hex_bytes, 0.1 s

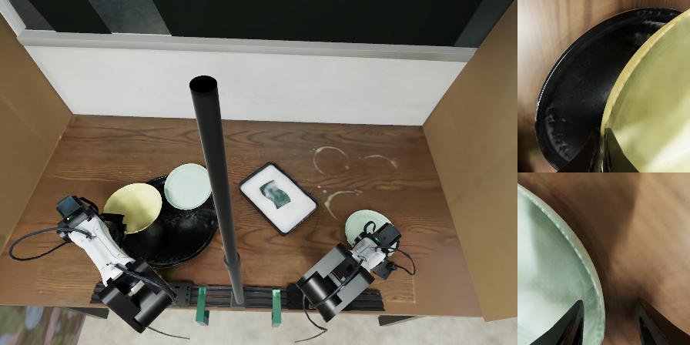R 368 967 303, 18 95 25, -57 31 -76, 39. L -395 854 329, 4 95 32, 8 -33 94, 3. Camera 987, 2 84 55, 100 -3 0

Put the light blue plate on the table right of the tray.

8037F47FA800800800940800800800800800800FFF
